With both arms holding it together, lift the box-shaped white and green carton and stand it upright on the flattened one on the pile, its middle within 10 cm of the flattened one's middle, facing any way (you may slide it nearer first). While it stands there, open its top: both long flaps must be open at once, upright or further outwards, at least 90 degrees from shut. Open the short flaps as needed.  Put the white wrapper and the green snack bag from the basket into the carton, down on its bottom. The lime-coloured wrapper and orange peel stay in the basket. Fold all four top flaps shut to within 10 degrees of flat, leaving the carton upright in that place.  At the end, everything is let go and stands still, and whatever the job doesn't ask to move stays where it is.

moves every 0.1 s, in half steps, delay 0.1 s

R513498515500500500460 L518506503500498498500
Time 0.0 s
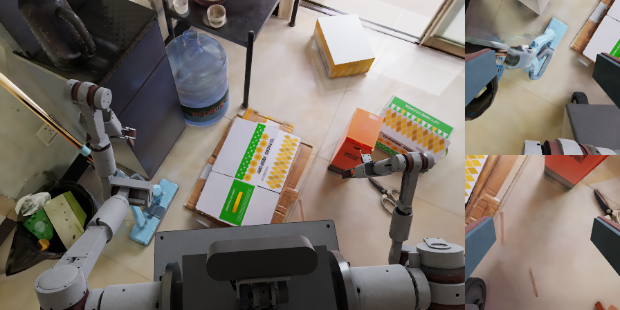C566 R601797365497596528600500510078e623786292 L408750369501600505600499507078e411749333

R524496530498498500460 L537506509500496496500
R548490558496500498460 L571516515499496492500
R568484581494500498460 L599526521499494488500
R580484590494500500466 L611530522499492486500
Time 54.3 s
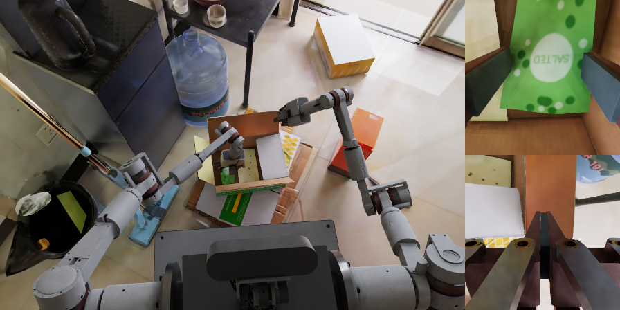C566 R534796419465588531487462592000e603768330 L489854392487599510402489487058e435746331

L500516500
L500508500
hold
hold
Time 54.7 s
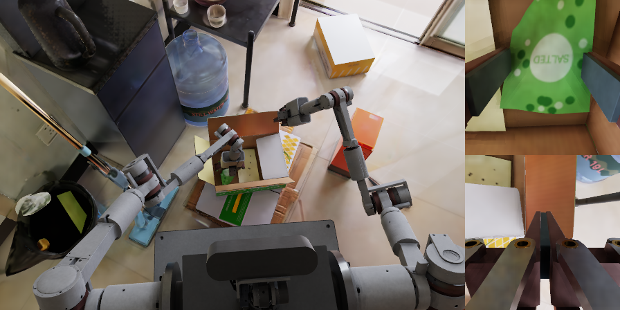C566 R534796419465588531487462592000e603768330 L488857391487599509402489487058e436746330

hold
R500500500500500500490 L500500500500500502514
L500500500500500502514
L502500498500500500511
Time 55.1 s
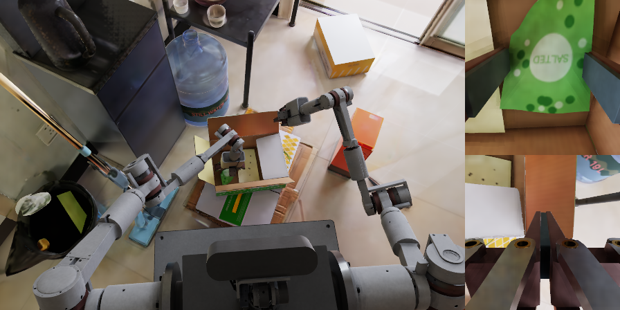C566 R534796419465588531487462592000e603768330 L488857391487599509402488486064e437746330

hold
L502484498
L504468496
L508444497
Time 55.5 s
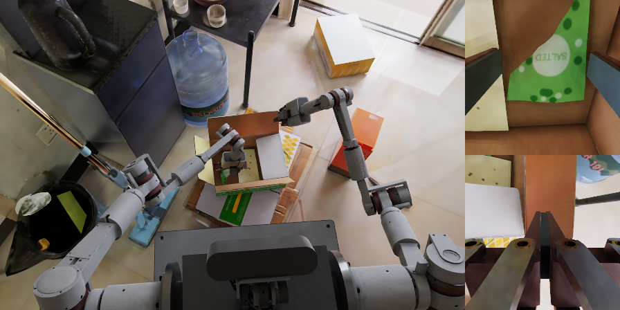C566 R534796419465588531487462592000e603768330 L489855390487599509402488487070e436746331

L510422495
L513400493500500500507
L515382493500500500507
L519376493502502500460
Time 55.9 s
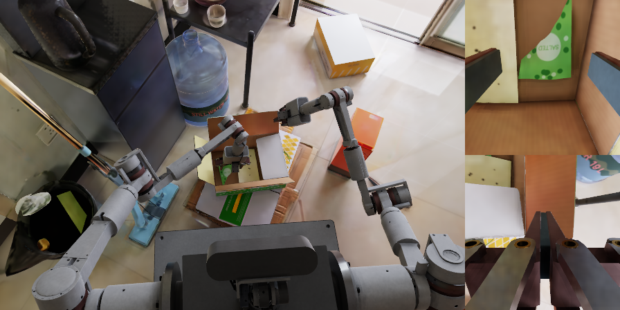C566 R534796419465588531487462592000e603768330 L491836388486599508402487487073e431742334

L519376493502502500460
L500392496502500496460
L484408501503500490460
L437440507501500480468
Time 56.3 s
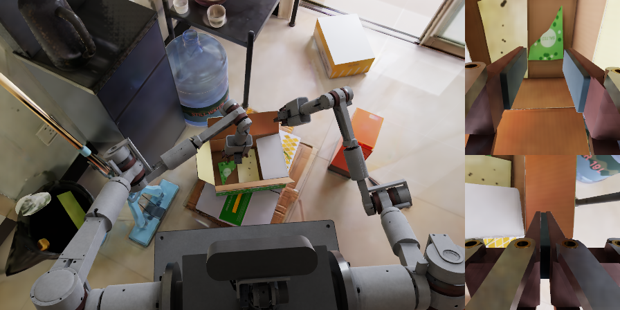C566 R534796419465588531487462592000e603768330 L493812386489599509401490488026e424736338

L405468513500500472481
L383484513500498474500e346534469
L385486508500498476500e359528458
L386488500499498486500
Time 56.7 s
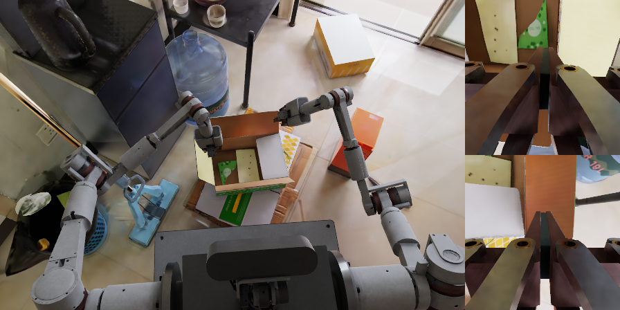C566 R534796419465588531487462592000e603768330 L474804389508599509401509488000e397739335

L380492497
L412516498
L436540495
L476558496
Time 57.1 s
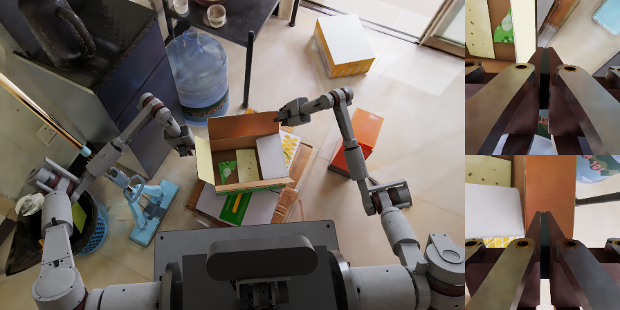C566 R534796419465588531487462592000e603768330 L454804388512599510402513487000e378740328

L504570500
L538534503
L564496505
L579484512
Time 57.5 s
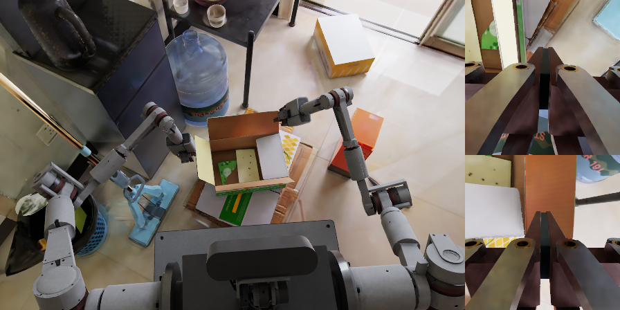C566 R534796419465588531487462592000e603768330 L457814388511599508402512488000e381744327

L587484512
L587500512e568490527
L585516512e569494521
R496502506 L577532510
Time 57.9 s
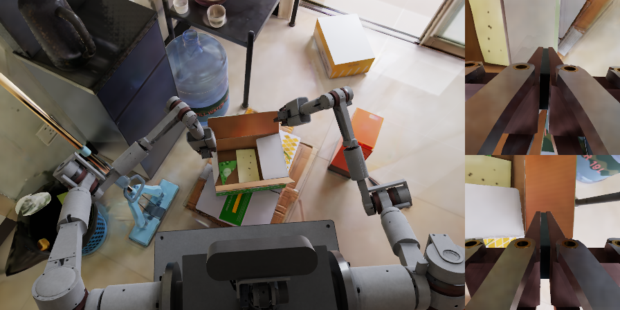C566 R534796419465588531487462592000e602768330 L477813391512599509402513488000e397743333

R493500512 L570550509
R475500540 L556560504
R455502569 L548564500
R444500580 L532552498
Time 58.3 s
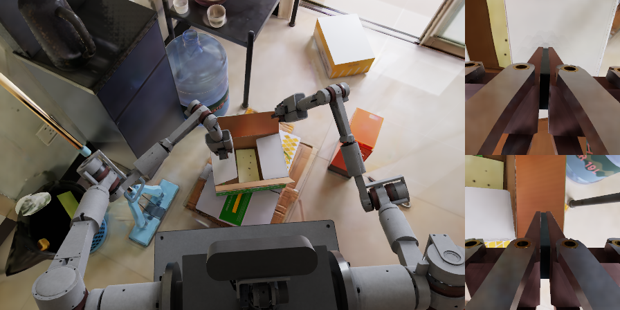C566 R531797426465588532487462592000e599765333 L489823394512599510402513487000e408745334

R442504586 L516544497
R455526563 L509510491500504500500
R471550538500500502500 L503480482502510502500
R489566515 L498442468504518506500
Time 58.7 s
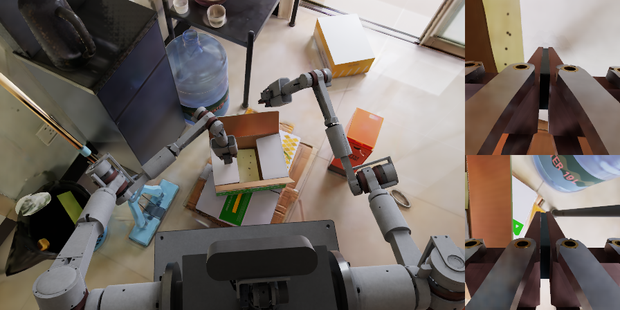C566 R520801441464587532487461591000e589755341 L492829392512599509401513490000e412746333

R498568502e485518481 L495412456503526510500
R500544498e485516483 L495406458503528508500
R496516496 L495412460503526508500
L498444478504516506500
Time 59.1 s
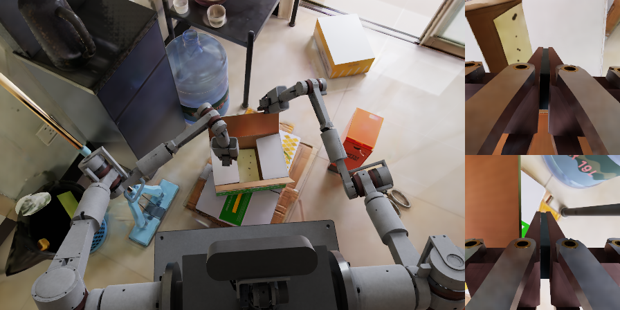C566 R520813442465588531487463592000e587757339 L491812383507599509401507508000e409742336

L501474490502508502500
L500490496
hold
hold
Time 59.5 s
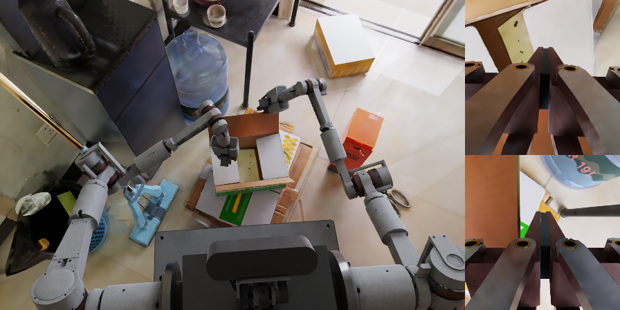C566 R520813442464588531487463592000e587757339 L491806381506599510401505514000e408738337

hold
R503500482 L504496476502508502500
R507498464 L507492454504516506500
R511494439 L514488425503526508500
R514488423 L517482401503534510500
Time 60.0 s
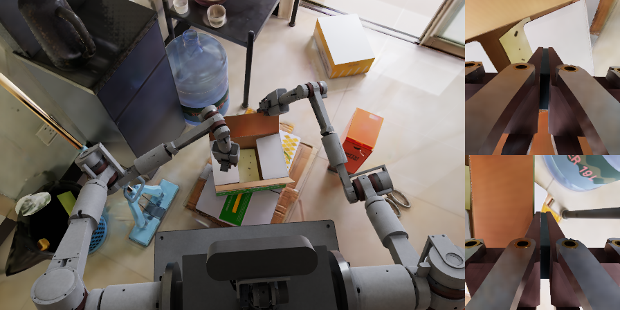C566 R520811437464588532488462591000e588761336 L492804374504599511403501523000e408738337

R514494417 L520482393505536512500
R514506415 L522484395505536512500e532510496
R510522419 L515514427503526508500e523524488
R508538420 L512546453502516504500
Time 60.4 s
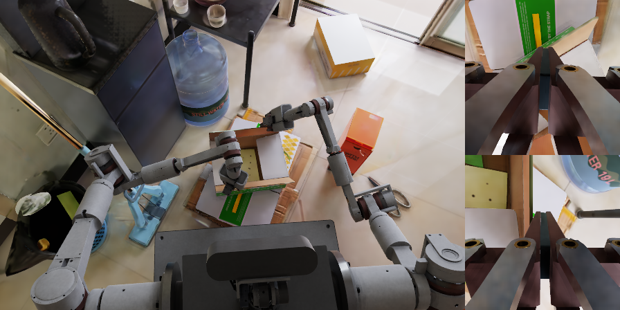C566 R523811417463587532488461591000e594774323 L497802351499599514413492548000e412740337

R505552432 L501558486502508502500
R504566440 L497564512
R503566456 L493528544
R502562472 L487494567
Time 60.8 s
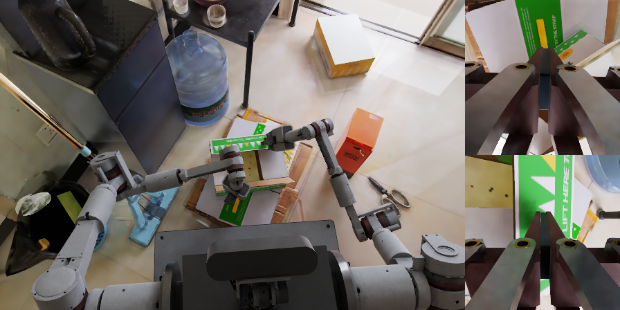C566 R524824405464588531488462592000e597781311 L496813352498599514415491552000e412743335

R501546484 L488486581
R501532488 L488492583
R504498494 L486508581
R510470499 L486526581
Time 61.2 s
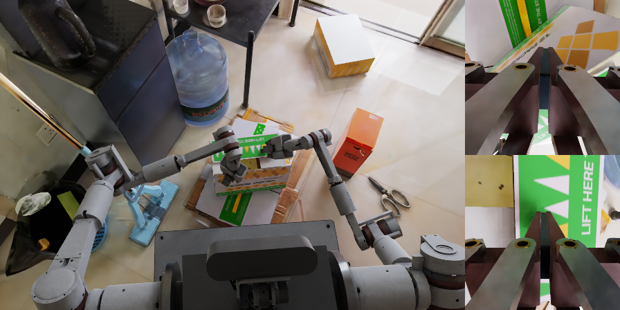C566 R524829403464588532488462592000e599783307 L494812368498599515415490552000e411740337

R532442500 L489544573
R554426498 L489554565
R576428500502500500540 L492558550
R586436500502500500540 L493562538e521522488
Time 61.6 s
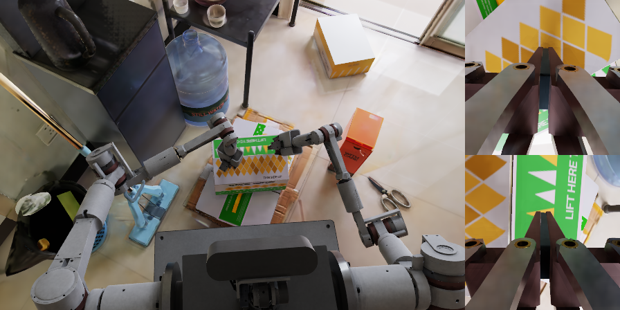C566 R534816402464588531487462592008e605782309 L491822385498599515415490551000e413740337

R598444501502500500540 L498550524e519522487
R602452502502500500540 L501536512
R598458501500502498537 L498502504
R596460501500502500524 L496474500
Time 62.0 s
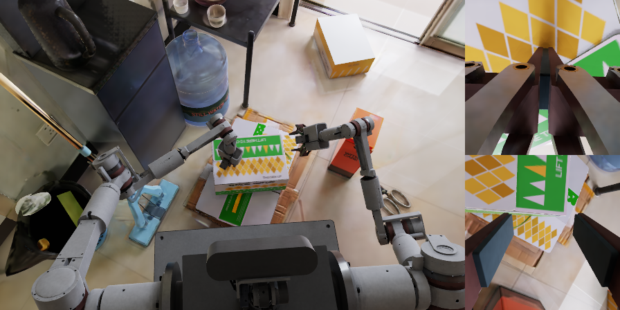C566 R555805401464588532487462591068e616780310 L491829388497599515415490552000e415742336

R560474500500500500509 L486442493500498500540
R530490502 L477418484500498500540
R508496501 L460414473500500500540
L449416462500502500540
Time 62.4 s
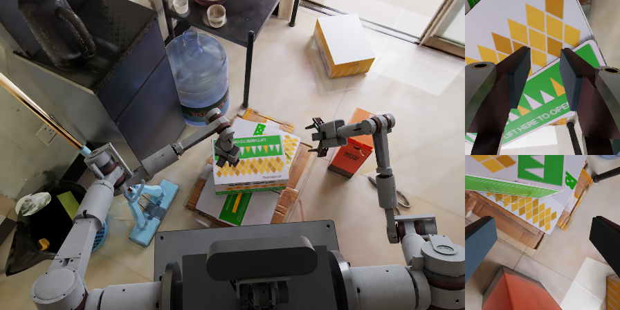C566 R563802401464588532487462591076e622779310 L486814384497599514415491551040e409739337

L447430462502500500537
L445436460502500500525e440498492
L466464475500500500511e467510490
L491486491
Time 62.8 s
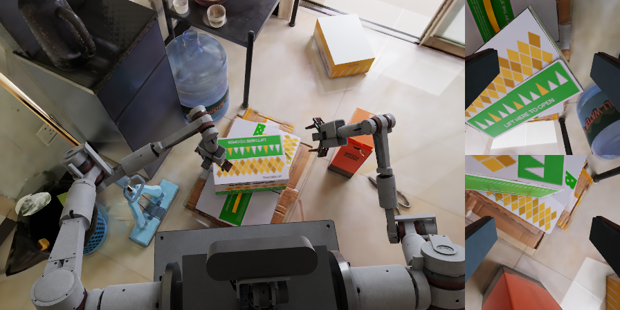C566 R563801401464588532487462591076e622779310 L477802377497599514415490552075e398736337

L496496496
hold
hold
hold
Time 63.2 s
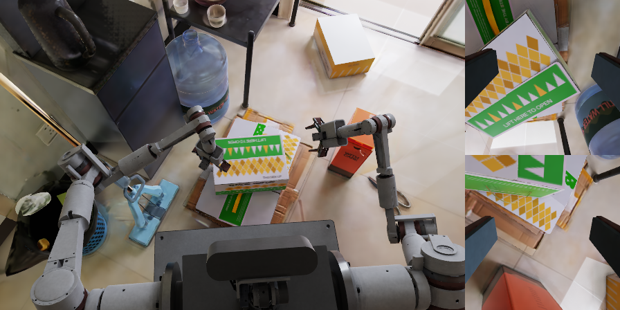C566 R563801401464588532487462591076e622779310 L476801376497599514415490552076e397737337

hold
hold
hold
hold
